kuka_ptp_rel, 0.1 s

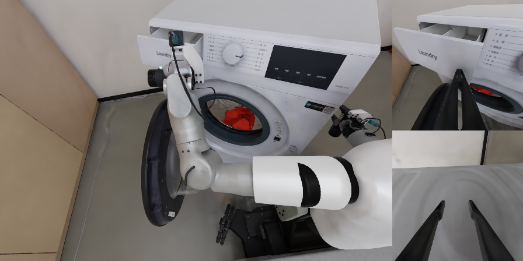R joints -7 -6 -4 19 96 6 -1, 361 -218 489, 99 -10 -11, -11 3 -99, 41. L joints -41 70 1 8 -74 -10 52, 358 367 804, 96 -13 -25, -14 -99 0, 0. Camera -78 354 1081, 58 3 -81, -11 -99 -11

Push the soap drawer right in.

L: PTP_REL {A1 -2.04, A2 -1.00, A3 -1.58, A4 0.74, A5 0.99, A6 0.11, A7 0.14}
